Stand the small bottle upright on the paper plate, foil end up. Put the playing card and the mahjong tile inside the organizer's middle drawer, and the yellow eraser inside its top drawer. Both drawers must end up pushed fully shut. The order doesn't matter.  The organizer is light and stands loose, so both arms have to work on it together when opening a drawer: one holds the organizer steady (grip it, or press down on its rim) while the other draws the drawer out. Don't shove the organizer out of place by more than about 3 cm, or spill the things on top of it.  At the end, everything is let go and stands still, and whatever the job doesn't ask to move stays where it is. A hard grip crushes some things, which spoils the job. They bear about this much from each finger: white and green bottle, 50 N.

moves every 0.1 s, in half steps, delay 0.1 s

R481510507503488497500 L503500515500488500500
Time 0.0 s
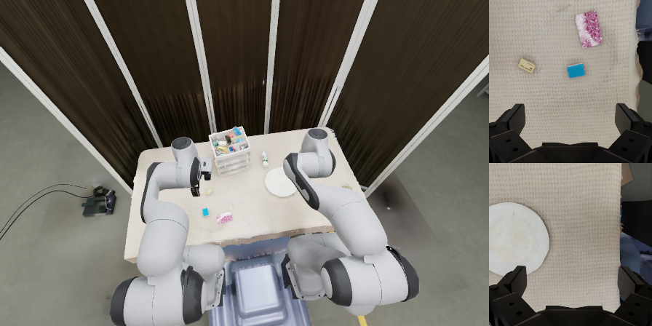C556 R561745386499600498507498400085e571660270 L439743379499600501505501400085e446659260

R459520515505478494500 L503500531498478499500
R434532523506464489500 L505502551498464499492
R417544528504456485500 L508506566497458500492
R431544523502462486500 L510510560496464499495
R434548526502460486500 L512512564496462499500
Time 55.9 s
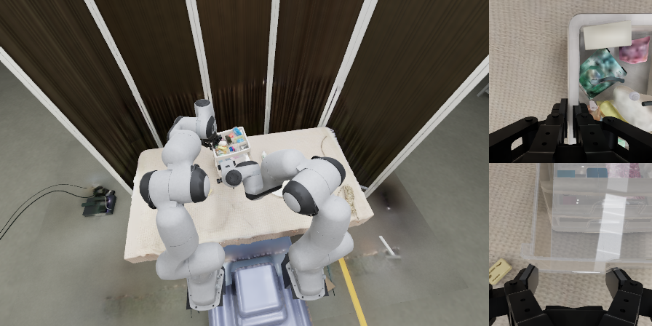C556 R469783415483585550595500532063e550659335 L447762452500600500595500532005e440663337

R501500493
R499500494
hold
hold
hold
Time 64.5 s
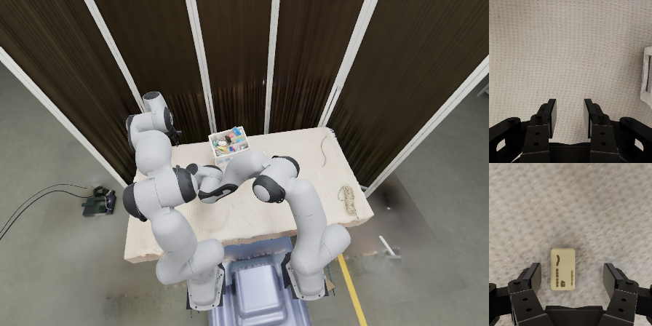C556 R439811408510598517591498459057e525686357 L397744444500600499595500531027e431660330

R491508508504498501460
R493506505502500501460
R497502503502500501463
R500498503500500500473
R502498501500500500477
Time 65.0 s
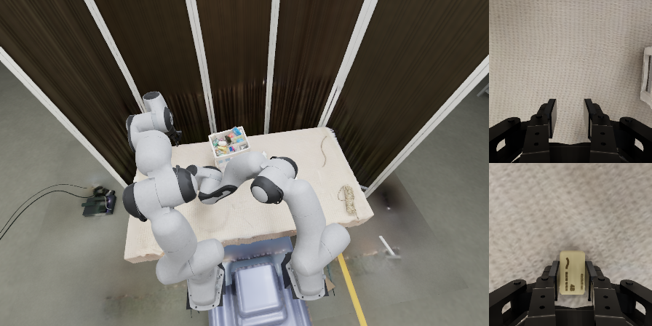C556 R438812409509598519592500460023e524687357 L397744444500600499595500531027e431660330

R503498500500500500477
R501498498500500500477
hold
R501474498
R501450498
R506406499500498500490
R511368496498494499490
R521340494497488497490
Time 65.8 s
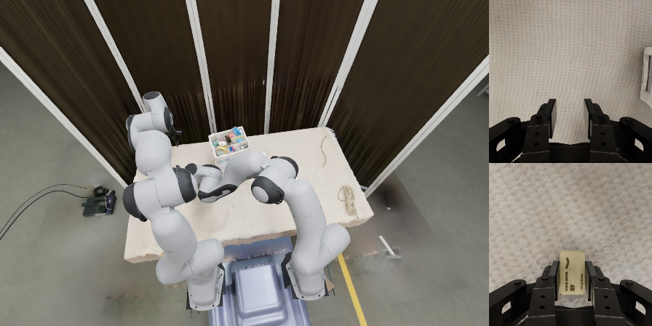C556 R436807411507597521592502460023e525685355 L397744444500600499595500531027e431660330

R532328490494484495490
R541330488494480495490
R550338484492478494490
R564350486492476494490
R576358490492474494490
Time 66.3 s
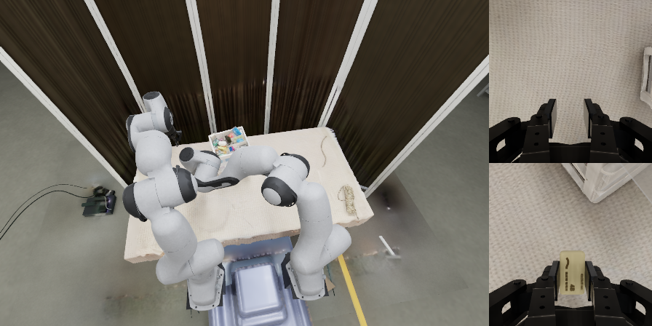C556 R437778415504597523595503469023e533673348 L397744444500600500595500531027e431660330

R600382505492472494490
R621402514492472494490
R628438518492474494490
R627468517492478494490
R616488510491480495490
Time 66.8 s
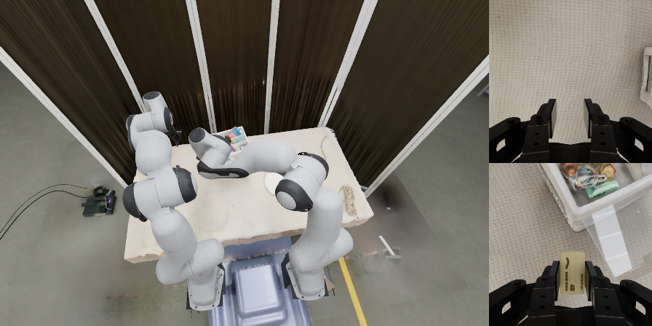C556 R452757423502597524599502483023e543664341 L397744444500600500595500531027e431660330

R604502509491480498490
R599506509493480499490
R589506506494482501490
R578520503496486502490
R568536499496488502490
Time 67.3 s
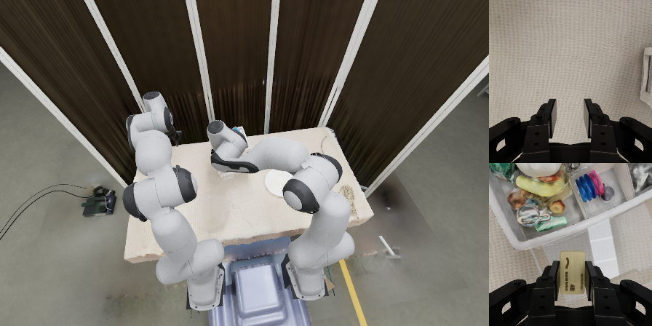C556 R469757431502597522600500493023e550660338 L397744444500600500595500531027e431660330

R547556490496490502490
R532568483496492502490
R518554478497494500490
R511552481497494500490
R507548485
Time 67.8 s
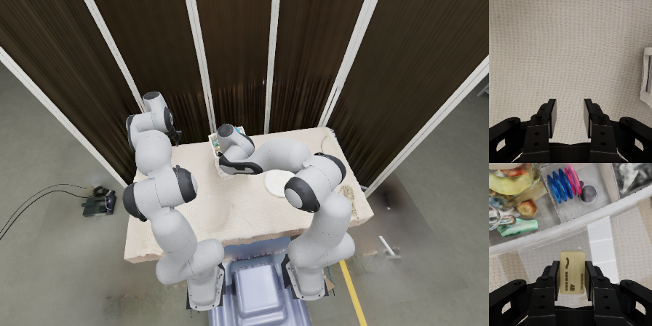C556 R475766432500598522600501496023e551660339 L397744444500600500595500531027e431660330

R508546491
R508544491
R506538492
R505534491
R505530491
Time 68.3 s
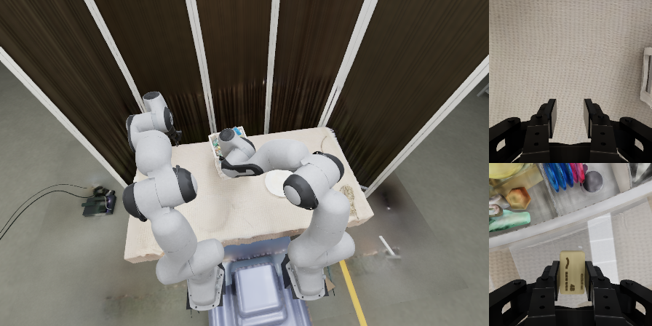C556 R476772431500598521600501499023e551662341 L397744444500600500595500531027e431660330

R505528491
R505526491
R506526489
R506520489
R506514489
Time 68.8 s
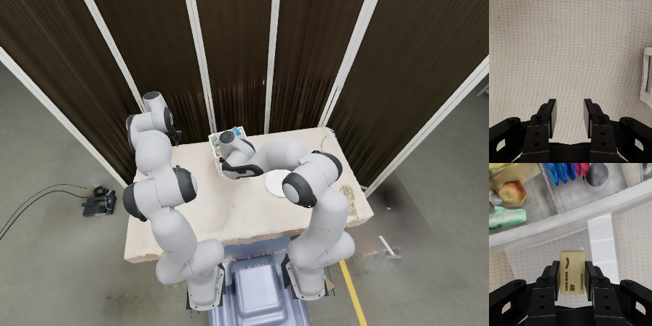C556 R476776431500598521600501499023e551663343 L397744444500600500595500531027e431660330

R506510489
R506508492
R506506492
R505502494
R504500495
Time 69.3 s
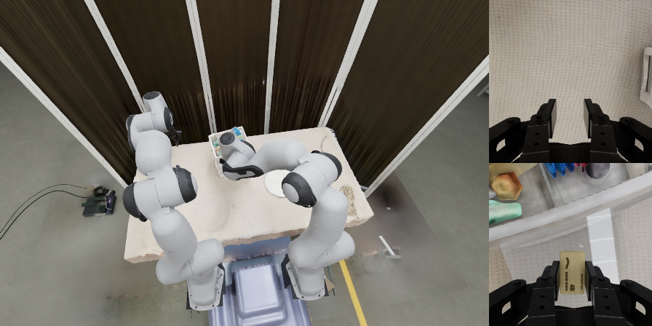C556 R476778431500598521600500499023e550663343 L397744444500600500595500531027e431660330

R504496498
R503496500
R503494500
R503494500
R501496498
R501496498
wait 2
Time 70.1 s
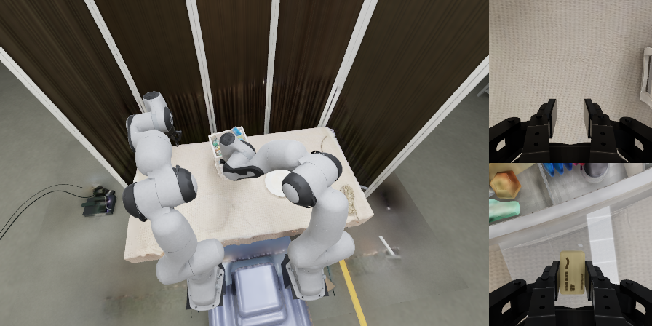C556 R476777430500598521600500499023e550663343 L397744444500600500595500531027e431660330

hold
hold
hold
R501500498498502499514
R500500500498502499512
R500500500498500499512
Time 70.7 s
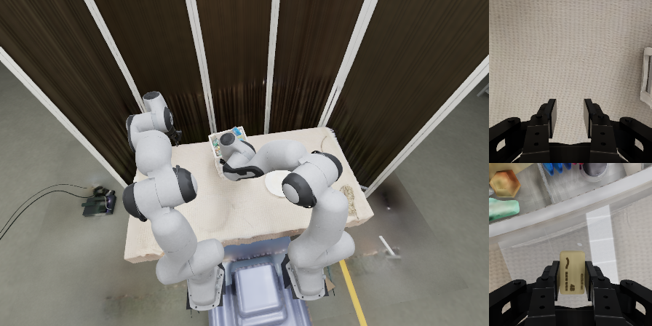C556 R476777430500598521600500498026e550663343 L397744444500600500595500531027e431660330

R500500500498500499505
R501474498
R501448498
R501410498
R499382494
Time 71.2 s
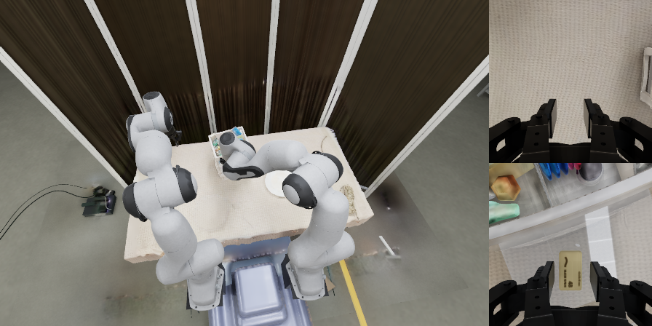C556 R477774431501598522600500498035e551662341 L397744444500600500595500531027e431660331

R511396468502492501493
R527422442503484503493
R537456430504482501495
R553492417504480501488
R559514416507478501488
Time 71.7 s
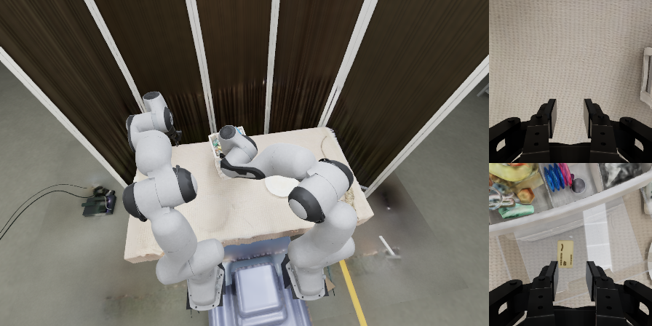C556 R479758426500597525600499502026e553656328 L397744444500600500595500531027e431660331

R562528413510476503491
R552524431507480504500
R559532445509480505484
R567538460512478505485
R576548467513476506486
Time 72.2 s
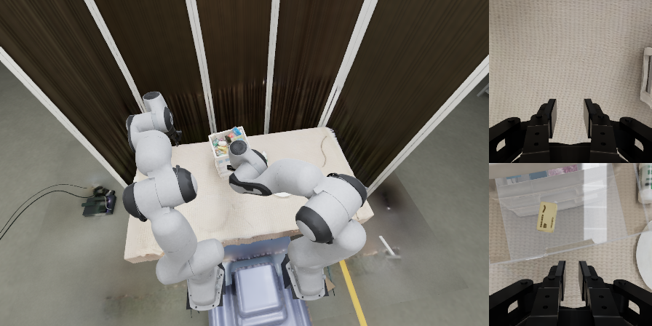C556 R488762413497595530599499514009e556653313 L397744444500600500595500531027e431660331

R564540476512480505495
R562544491512482505500
R560548509512480505500
R562552520512480505500
R547548547510482503499
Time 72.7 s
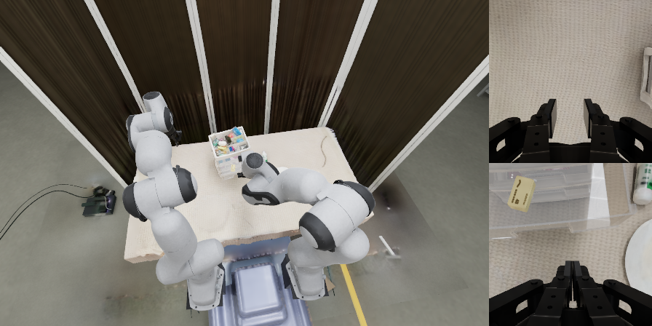C556 R501771410490593536597500526001e558652310 L397744444500600500595500531027e431660331

R524544572507484504499
R493532593503488503499
R472524606500490503499
R467516590499494504499
R460516592
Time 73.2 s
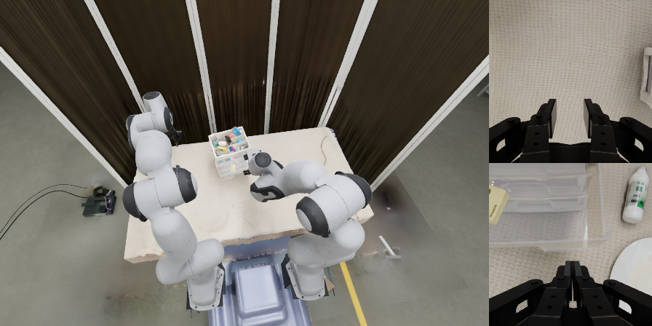C556 R504775420489591539595498531001e558653318 L397744444500600500595500531027e431660331

R460516592
R467514577
R466514578
R469514575
R470514571
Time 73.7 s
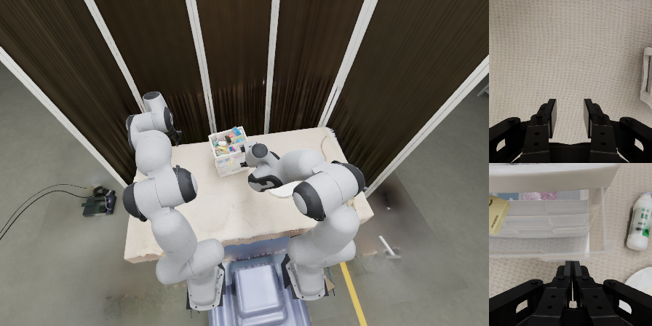C556 R500775432487591539595499532001e558656329 L397744444500600500595500531027e431660331

R475514555
R478514549
R480514543
R481514542
R483514536
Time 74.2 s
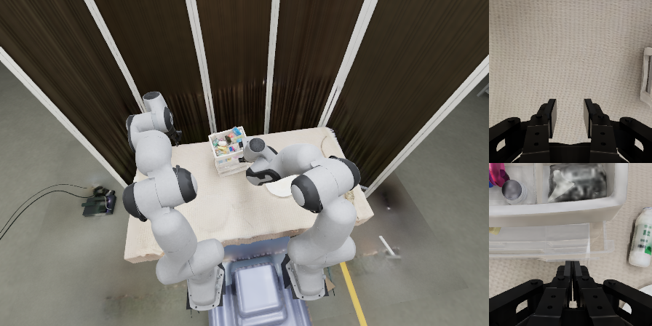C556 R497775440487591539595500532001e558658336 L397744444500600500595500531027e431660331

R485514534
R486514533
R485512534
R485512534
R486512533
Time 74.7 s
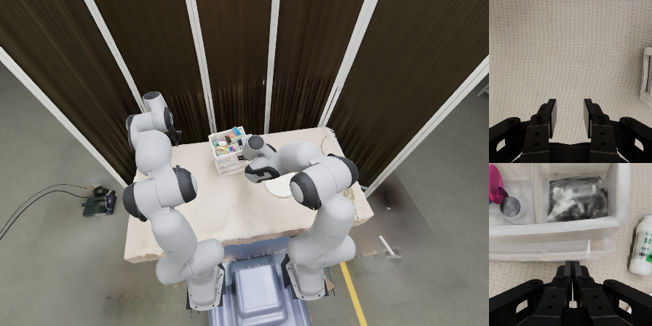C556 R496775443487591539595500532001e558659339 L397744444500600500595500531027e431660331

R487512528
R489512522
R490512518
R492512516
R493512515
